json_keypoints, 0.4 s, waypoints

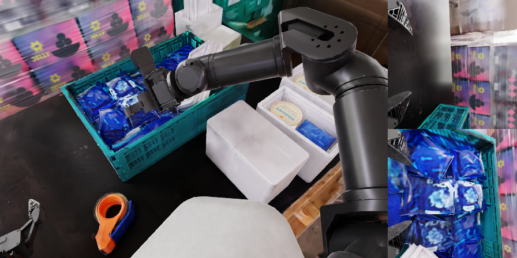R 655 -214 192, 64 2 -77, -3 -100 -5, 92. L 592 237 154, 95 -13 -27, -14 -99 -1, 92. Camera 105 -3 804, 48 -37 -79, -61 -79 0
{"right": {"points": [577.7, -216.6, 284.3, 656.4, -158.4, 195.0, 653.1, -270.6, 189.6]}, "left": {"points": [477.3, 252.4, 186.1, 584.2, 181.4, 153.4, 599.4, 292.7, 154.3]}}

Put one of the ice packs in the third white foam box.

{"right": {"points": [579.3, -198.6, 257.4, 657.2, -153.0, 160.4, 640.9, -264.2, 160.1]}}
